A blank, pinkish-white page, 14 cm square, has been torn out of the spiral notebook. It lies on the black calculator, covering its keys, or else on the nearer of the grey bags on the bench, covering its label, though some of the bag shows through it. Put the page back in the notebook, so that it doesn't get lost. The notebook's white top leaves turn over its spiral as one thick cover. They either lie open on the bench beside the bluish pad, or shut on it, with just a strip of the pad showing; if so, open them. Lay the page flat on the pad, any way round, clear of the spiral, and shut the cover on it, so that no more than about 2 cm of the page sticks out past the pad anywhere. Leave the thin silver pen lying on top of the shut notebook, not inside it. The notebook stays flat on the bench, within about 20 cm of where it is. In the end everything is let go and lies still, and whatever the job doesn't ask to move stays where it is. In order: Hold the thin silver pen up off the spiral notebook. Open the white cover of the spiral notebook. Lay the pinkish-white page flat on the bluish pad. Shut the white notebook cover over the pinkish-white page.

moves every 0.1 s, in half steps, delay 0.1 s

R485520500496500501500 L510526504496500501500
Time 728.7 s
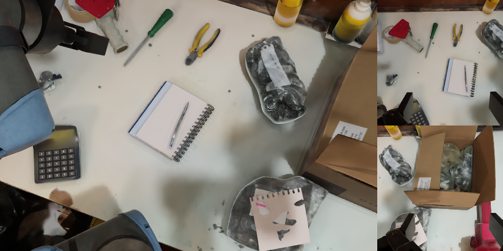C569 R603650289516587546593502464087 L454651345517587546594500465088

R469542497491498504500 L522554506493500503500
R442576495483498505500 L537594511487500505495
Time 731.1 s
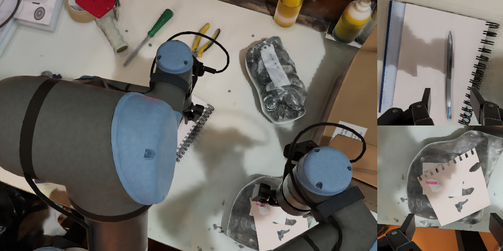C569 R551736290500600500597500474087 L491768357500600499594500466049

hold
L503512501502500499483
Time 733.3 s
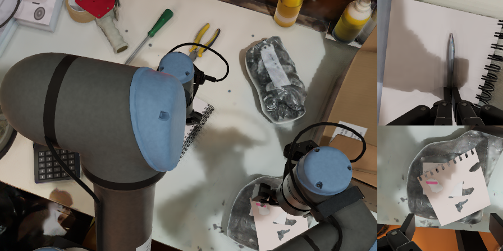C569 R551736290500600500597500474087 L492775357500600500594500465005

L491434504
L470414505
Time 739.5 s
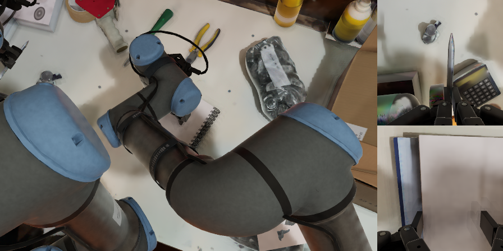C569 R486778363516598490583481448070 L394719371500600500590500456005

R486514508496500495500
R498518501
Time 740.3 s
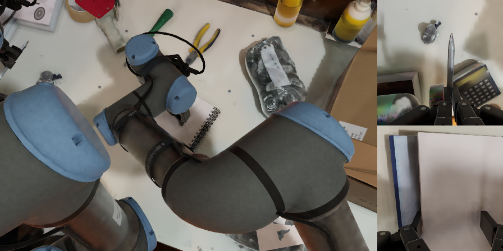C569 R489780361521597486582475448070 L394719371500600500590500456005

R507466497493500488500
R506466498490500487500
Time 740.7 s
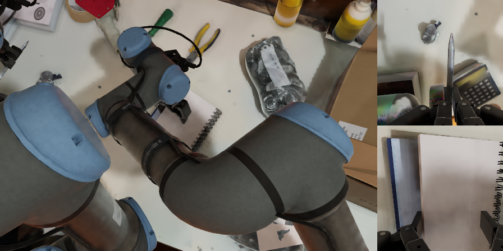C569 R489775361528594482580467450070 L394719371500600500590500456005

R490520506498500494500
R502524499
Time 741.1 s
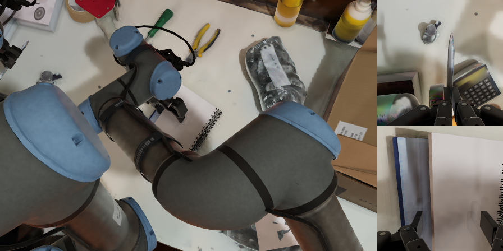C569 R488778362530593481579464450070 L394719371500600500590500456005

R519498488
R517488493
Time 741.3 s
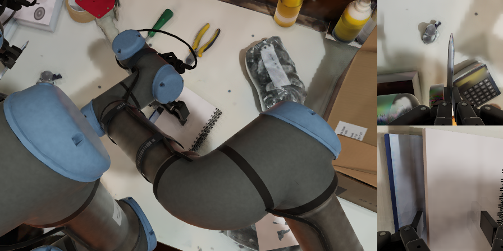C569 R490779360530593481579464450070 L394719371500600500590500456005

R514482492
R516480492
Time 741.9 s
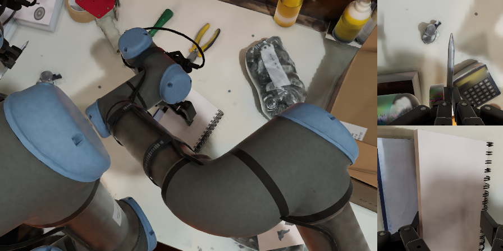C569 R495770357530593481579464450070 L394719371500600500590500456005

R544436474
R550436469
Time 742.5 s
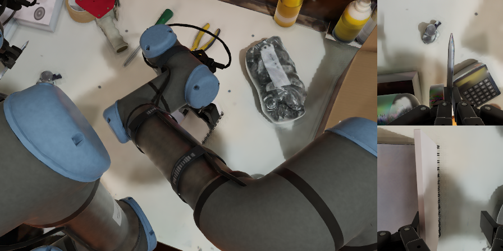C569 R514756346530593481579464450070 L394719371500600500590500456005

R593502442
R592514444
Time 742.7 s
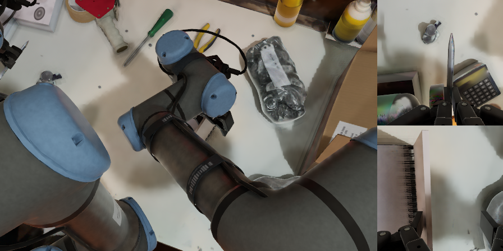C569 R522756340530593481579464450070 L394719371500600500590500456005

R580534451
R571544457
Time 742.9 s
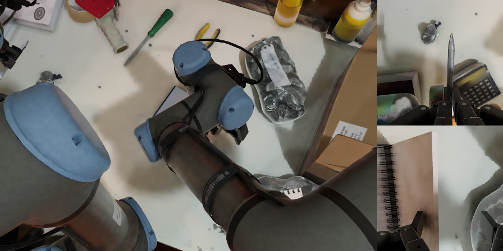C569 R529760336530593481579464450070 L394719371500600500590500456005

R552546469
R540542476
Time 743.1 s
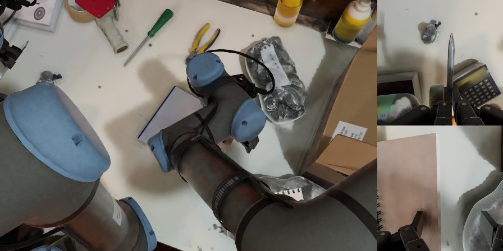C569 R534764333530593481579464450070 L394719371500600500590500456005

R514504492
R500474500
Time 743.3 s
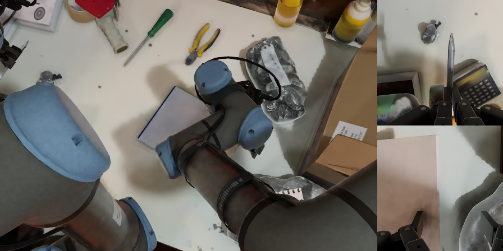C569 R536766332530593481579464450070 L394719371500600500590500456005

R486440503506494509500
R480430499510488520500
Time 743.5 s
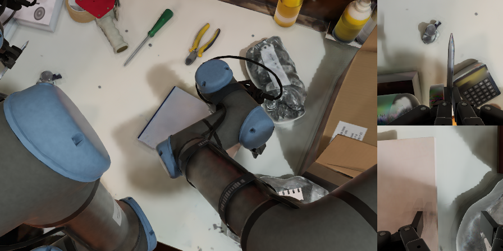C569 R535761332530594482580465450070 L394719371500600500590500456005

R484436491515484526500
R487448488515484526500
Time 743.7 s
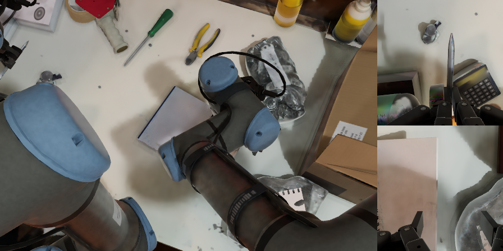C569 R532753331520597489586477454070 L394719371500600500590500456005

R494472491510490515500
R497486497503496507500
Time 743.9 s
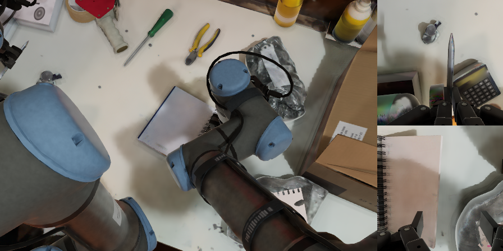C569 R532751331516598492588482457070 L394719371500600500590500456005

hold
hold
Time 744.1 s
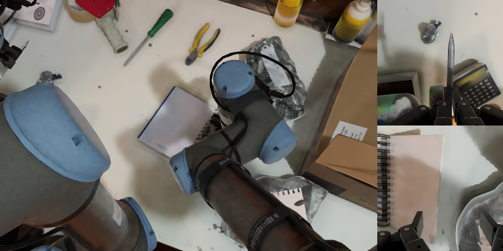C569 R532751331516598492588482456070 L394719371500600500590500456005

hold
hold
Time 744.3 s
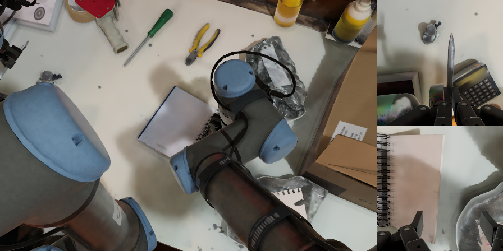C569 R532751330516598492588482457070 L394719371500600500590500456005

R503502475500490500500
R506504450501480497500
R510506412501466497500
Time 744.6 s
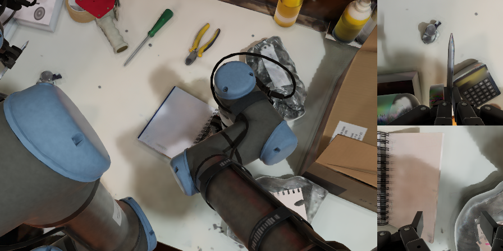C569 R533751327516598493590482461070 L394719371500600500590500456005

R512506394501460497500
R513508381501456497495
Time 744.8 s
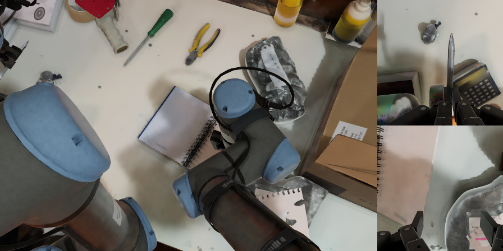C569 R534752314519598496595481476070 L394719371500600500590500456005

R511508382500454496495
R512508383500454496493
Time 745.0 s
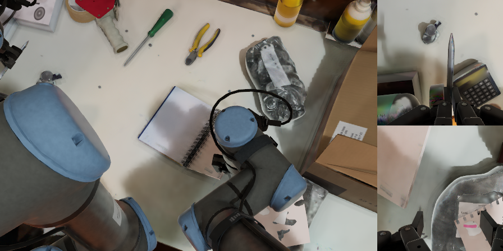C569 R535753306520598498597480486065 L394719371500600500590500456005

R512508383500454496500
R511506403501464497500
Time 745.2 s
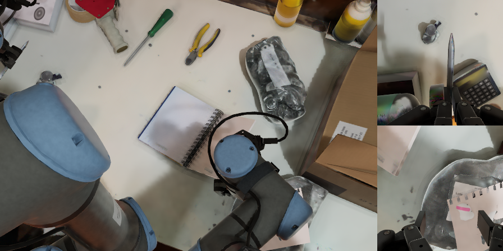C569 R536754295521598501598479501063 L394719371500600500590500456005

R508504422501470497500
R504502462500486500500
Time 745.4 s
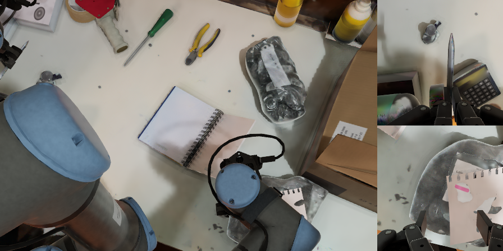C569 R537754287522597503597478510063 L394719371500600500590500456005

R500500485500494500500
hold
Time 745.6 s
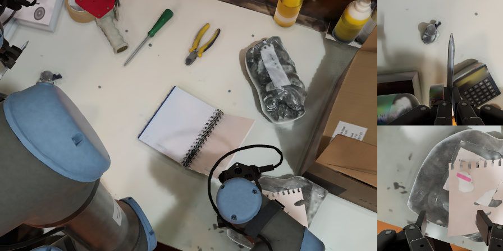C569 R537754286522597504597478513063 L394719371500600500590500456005

hold
hold
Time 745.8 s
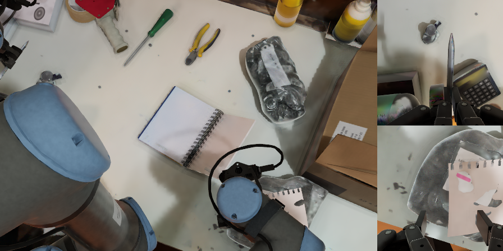C569 R537754285522597503597478513063 L394719371500600500590500456005

hold
R506512500502500506484
R515524500503498514484
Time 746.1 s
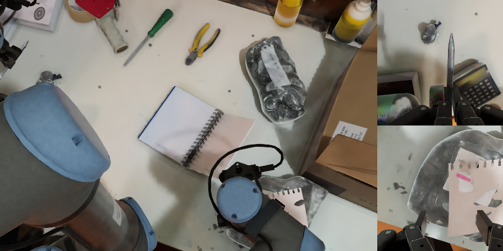C569 R537754286521598504597478513061 L394719371500600500590500456005

R521536498502498516472
R521534498502498516486
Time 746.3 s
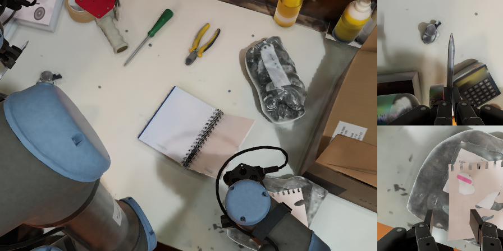C569 R539758286514599506598485514039 L394719371500600500590500456005

R514536499501500508488
R513534499
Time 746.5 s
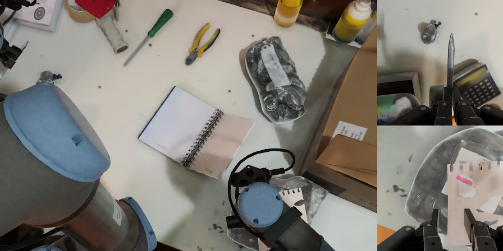C569 R540761286511599506598488514033 L394719371500600500590500456005

R506528500
R506520500
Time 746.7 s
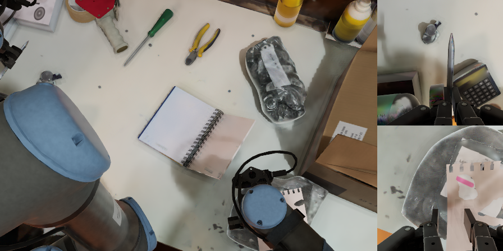C569 R541764286512599506598488514033 L394719371500600500590500456005

R504512499500500500467
R504508499500500500467
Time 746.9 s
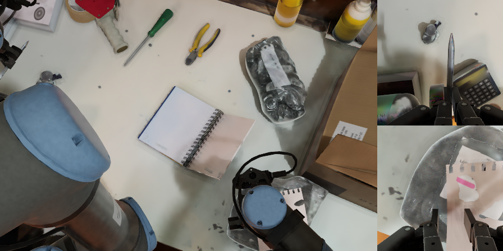C569 R541765286511599506598488514032 L394719371500600500590500456005

R504504499500500500468
R504502499500500500484
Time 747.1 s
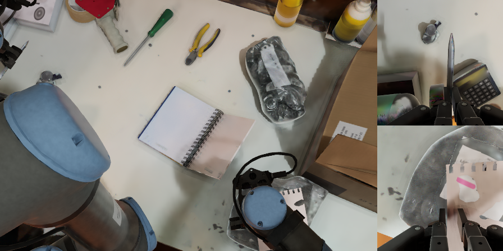C569 R541765286511599506598488514008 L394719371500600500590500456005

R504502499500500500492
R502502499500500500492
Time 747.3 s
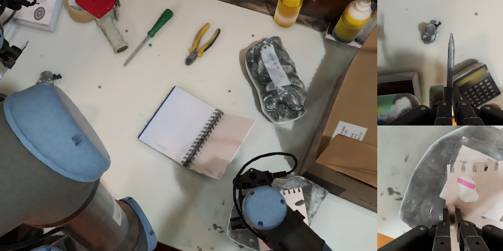C569 R541765286511599506598488514008 L394719371500600500590500456005

R500500500500500500492
hold
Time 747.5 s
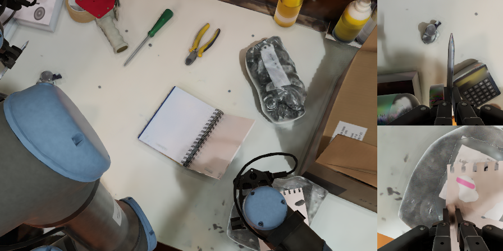C569 R541765286511599506598488514008 L394719371500600500590500456005

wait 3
R500480500
R502460499
R503434501499500503492
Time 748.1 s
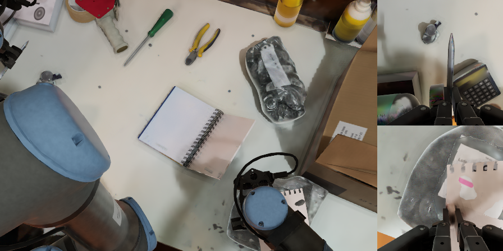C569 R542761286511599506598488514008 L394719371500600500590500456005

R505428502496500506492
R507406506493500514492
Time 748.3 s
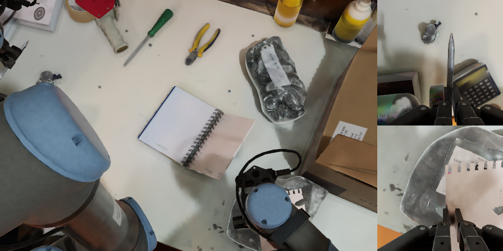C569 R542754286509599504599490514008 L394719371500600500590500456005

R509394507492500518492
R495382526493512516492
